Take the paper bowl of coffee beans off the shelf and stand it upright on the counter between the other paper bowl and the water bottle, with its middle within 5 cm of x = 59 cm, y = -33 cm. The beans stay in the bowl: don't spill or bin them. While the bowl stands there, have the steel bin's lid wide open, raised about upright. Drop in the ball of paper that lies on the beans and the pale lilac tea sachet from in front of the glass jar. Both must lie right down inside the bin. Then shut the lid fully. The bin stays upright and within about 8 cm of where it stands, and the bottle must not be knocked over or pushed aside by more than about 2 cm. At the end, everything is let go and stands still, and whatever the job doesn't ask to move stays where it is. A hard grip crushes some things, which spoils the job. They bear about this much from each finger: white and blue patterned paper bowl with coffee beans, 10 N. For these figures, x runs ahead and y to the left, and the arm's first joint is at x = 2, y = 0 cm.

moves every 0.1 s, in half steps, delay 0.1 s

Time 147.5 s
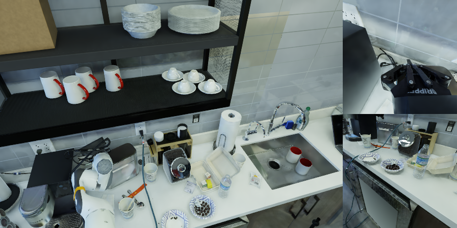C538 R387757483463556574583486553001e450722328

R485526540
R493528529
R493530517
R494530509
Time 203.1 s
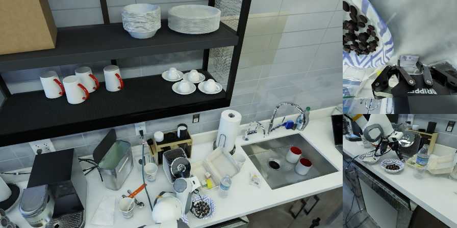C538 R529818459522584549409499542059e491704335

R473428448503496496490
R472396450505494497490
R473358459509486497490
R475336461509480497490
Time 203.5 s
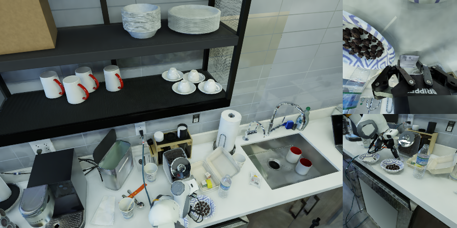C538 R524812449520585548409499540059e490695327

R465326467511468498490
R458328472511460498490
R434340484513452498490
R418352495514446499490
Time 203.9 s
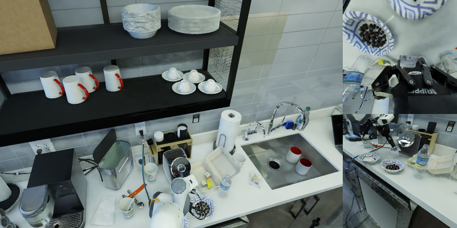C538 R518794444512585551404498526059e493685314

R403366507516442499490
R396376516516440501490
R394382523516440501490
R395384530518442501490
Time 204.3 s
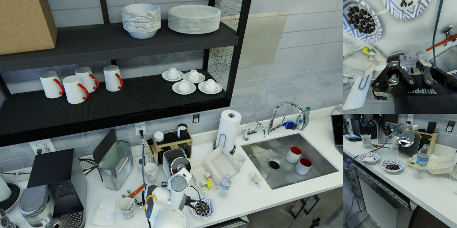C538 R497776441490583555401495490059e497678302

R393384542518442501490
R389386551518442501490
R383396564518444501490
R376404577518444503490
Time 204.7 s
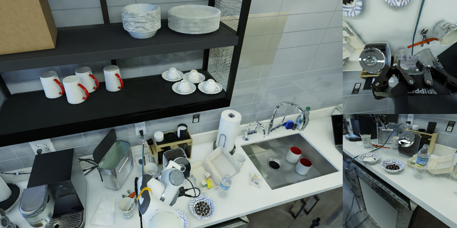C538 R476764442469580552410494457059e497676299

R368418590518444503490
R363430605516444503490
R361440617516446503490
R357446625516446503490
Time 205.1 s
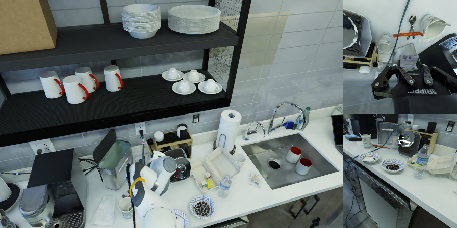C538 R455754445453577544427494432059e495678303

R363454628516450503490
R367460628515454505490
R383476627514466503490
R398490626512476500490
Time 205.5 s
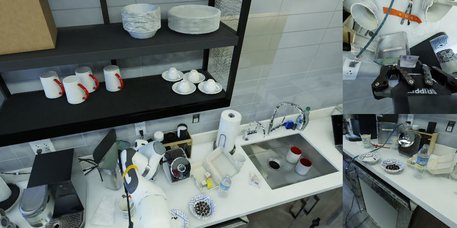C538 R428748455438573529453495412059e490689319

R417512623511488498490
R432526620511496496490
R447540610509504494490
R459546600507508493490
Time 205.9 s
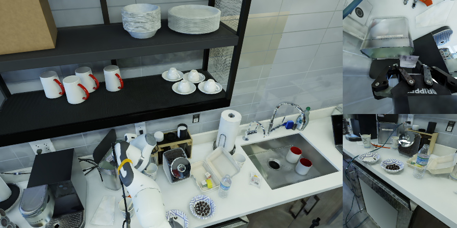C538 R415750464434571525462496408059e485701331

R474550587505510493490
R484552574505510493490
R497550562505512493490
R505550552506512491490
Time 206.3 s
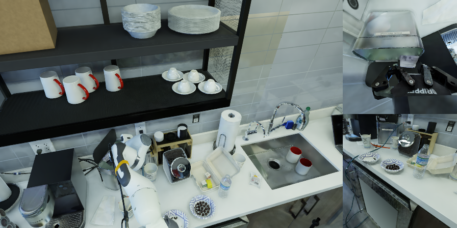C538 R407760471433570524463496407059e481713339

R510540545506512491490
R513530543508512491490
R515520541508512491490
R515514541510512492490
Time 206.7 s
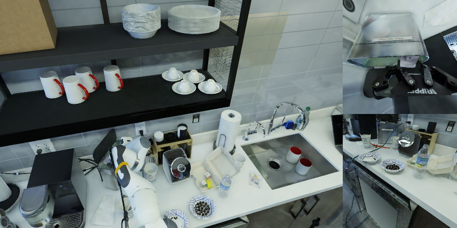C538 R407766472433571523462495407059e481717341

R515508539510510492490
R515504539510510492490
R516504537510510492490
R516502537510510492490
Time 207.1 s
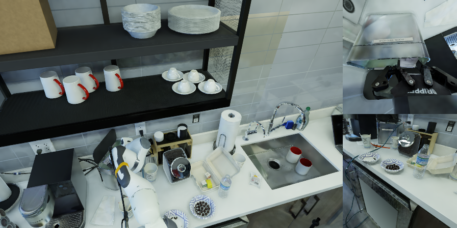C538 R407767472433571523462494408059e480718341

R516502537510510492490
R510502532507508493490
R506502523503508496490
R501502514500506498490
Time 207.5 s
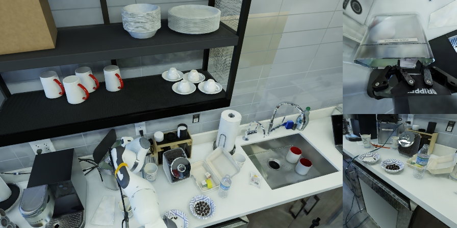C538 R408767476436572528459499409059e480719342

R501502508
hold
hold
R504498499
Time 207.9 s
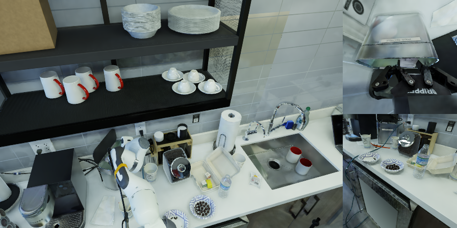C538 R408767477437572529458499409059e480721343

R503498496
R503500496
R501500494
R501500494
R501500494
R501500494
R501500494
R501500494500498500530
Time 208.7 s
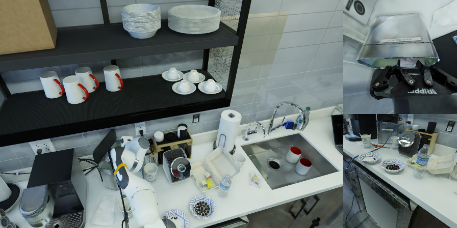C538 R409767478437572529457500410059e479721343

R501500494500498500530
R501500494500498500530
R501500494500498500524
R501500494500498500512
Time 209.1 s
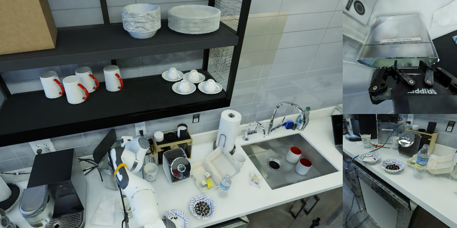C538 R409767477437572529457500409089e479721342

R501498496
R501498496
hold
hold
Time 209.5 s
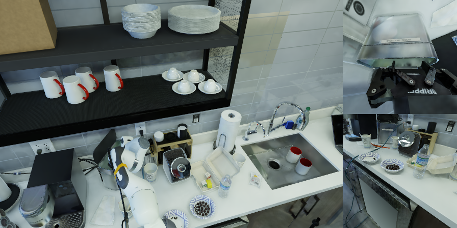C538 R409767477437572529458499409089e479720342

hold
hold
hold
hold
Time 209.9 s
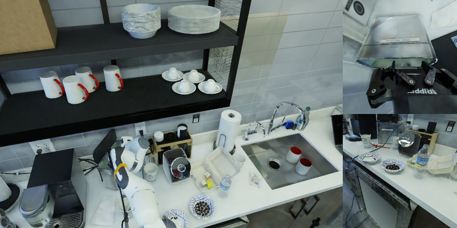C538 R409767477437572529458500409089e480720342

hold
hold
hold
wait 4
R502490498500500502466
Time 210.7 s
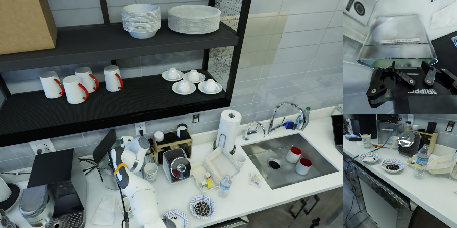C538 R409767477437572529458500409089e480719342

R509482497500500502466
R520460489500502502466
R531442483500502502481
R525434472498508502500
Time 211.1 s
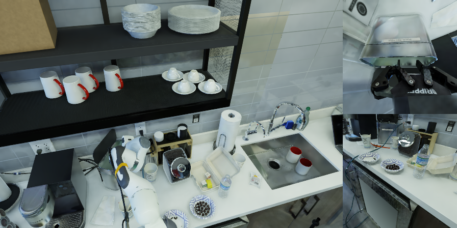C538 R411765477437572530458501409057e480718341

R517434462498514502500
R494450456497530504500
R476466453497544504500
R463480448497554504500
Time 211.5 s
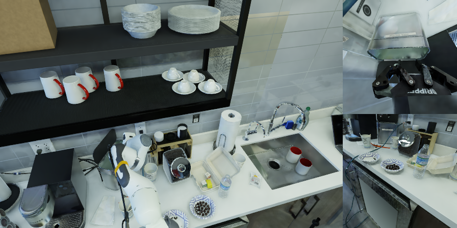C538 R412755474438571535451501413055e481708336

R457488445497558504500
R461486446497560504500
R467484449500560502500
R470480454500560500500
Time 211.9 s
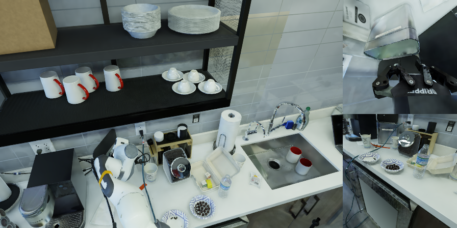C538 R404752468448569550429498429055e476698326

R467478455502558500500
R463474459502558502500
R460472460503556505500
R455470465505554505500
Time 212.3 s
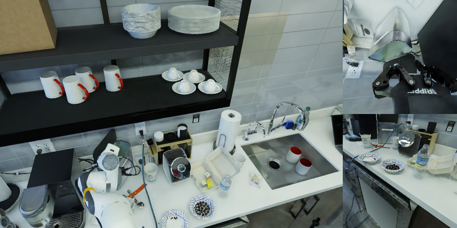C538 R398750461467570563410496456055e466693315

R453468469508552503500
R444472486508540501500
R435480502508528499500
R437486525509516497500
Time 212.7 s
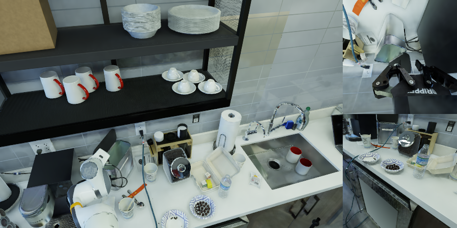C538 R392748455479570569403493477055e458693308

R441488546509510496500
R459490560509506496500
R472492566509504496500
R481496570509504497500
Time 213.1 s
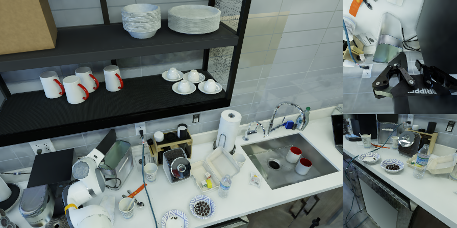C538 R389749459483569570402495480055e454698311

R484500568508502499500
R483498560506502503500
R481498551503502507500
R477494535502508513500
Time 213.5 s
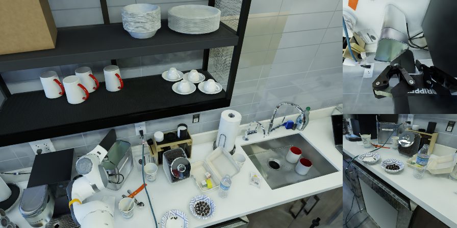C538 R392750467484569571402496483055e454702316

R480492521499514518500
R486490510497522526500
R491490503496528532500
R498492498494534535500
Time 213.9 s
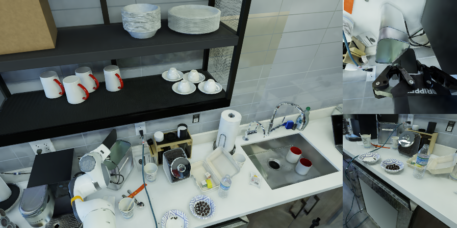C538 R394751469483569570402484492055e454704318

R503494492493536537500
R506498487493538537500
R506498481493538539500
R502498478493538539500
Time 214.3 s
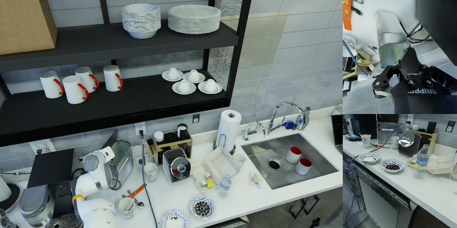C538 R398752470484570570407467513055e454704317

R502496476492538541500
R500498476494538542500
R500498476494538542500
R498502475494538542500
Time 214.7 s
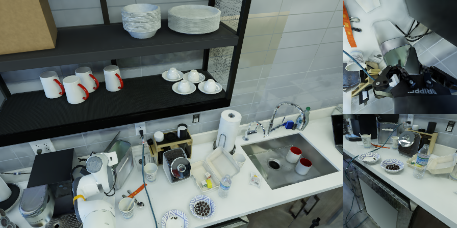C538 R401754468485571569417452530055e453702315

R498502475493538539500
R496504477493538539500
R494504479495538540500
R490502476495536538500
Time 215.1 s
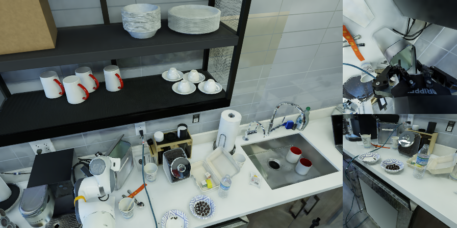C538 R405758466485572568439439551055e453701313

R489500474498532534500
R488492465500522524500
R487488457501514516500
R486488445500506510500
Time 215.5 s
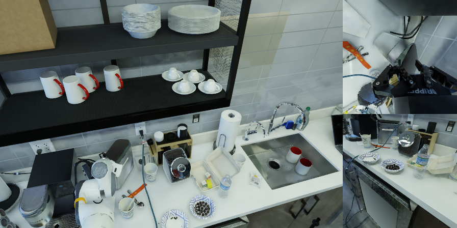C538 R407760464486571569454433559055e452699310

R487490437501504508500
R493484426499502506500
R502476421
R511458417
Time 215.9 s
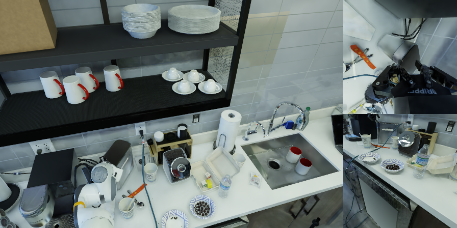C538 R409760458486572568457434561055e453696305

R520446412
R524440411
R524440411e572428426
R514448425503496505500e568442441
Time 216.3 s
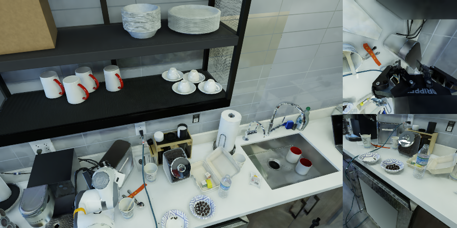C538 R415756448487572568457434562055e457688296

R503458440503496505500
R491464462505496505500
R484468479508496503500
R477468492508498501500
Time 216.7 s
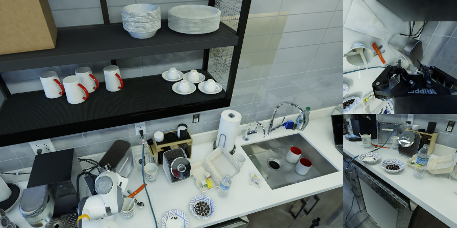C538 R419753439485573567458434563055e464682290

R476466498508498501500
R475462502510498502500
R475460504510498502500
R479466502508498501500
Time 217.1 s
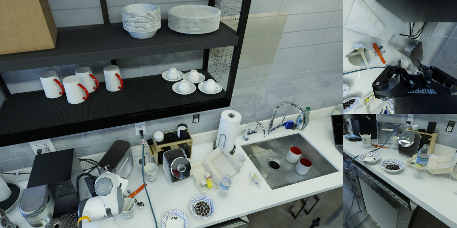C538 R418753438485572568458434562055e465681290

R486476501
R491484503
R497490504
R500496502
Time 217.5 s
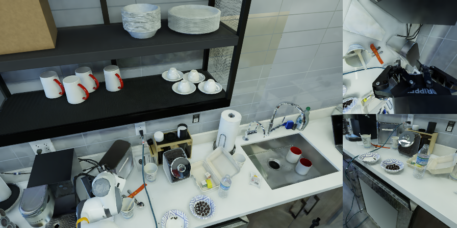C538 R416749438484570569458432559055e465681289

hold
hold
hold
hold
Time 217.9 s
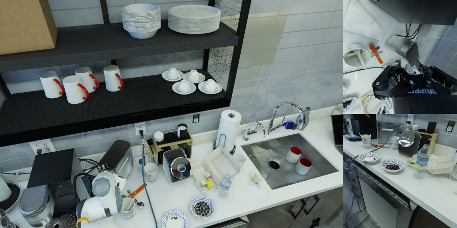C538 R416749439484570569458431559055e465681289

hold
hold
hold
hold
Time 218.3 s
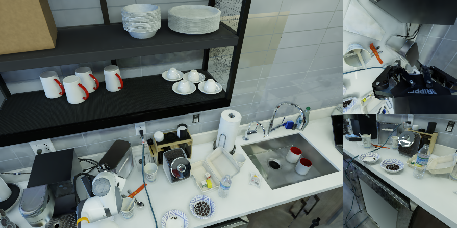C538 R416749439484570569458431559055e465681289

hold
hold
hold
hold
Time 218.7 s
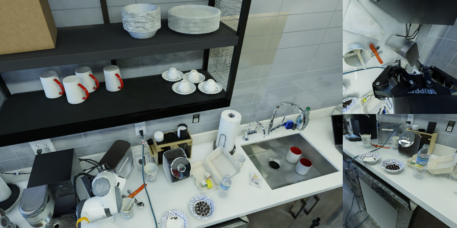C538 R416749439484570569458431559055e465681289

hold
hold
hold
hold
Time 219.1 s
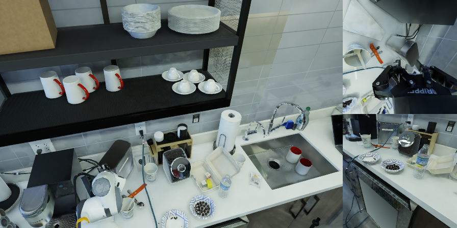C538 R416749439484570569458431559055e465681289

done
